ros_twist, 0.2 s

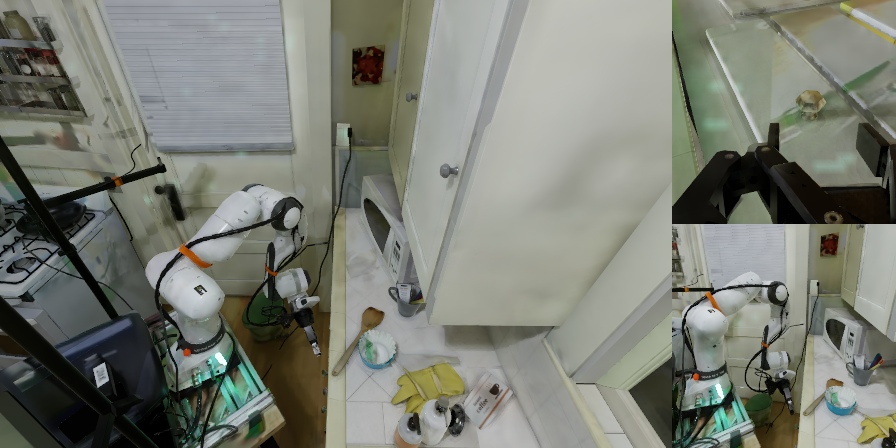R 315 -136 -130, -20 -92 -35, 25 30 -92, 60. Camera -10 -688 1025, 46 62 -63, 80 -60 0

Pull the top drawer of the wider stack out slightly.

twist: {linear: {x: -0.031, y: -0.113, z: -0.050}, angular: {x: 0.00, y: 0.00, z: 0.00}}
gripper: {position: 0.060}
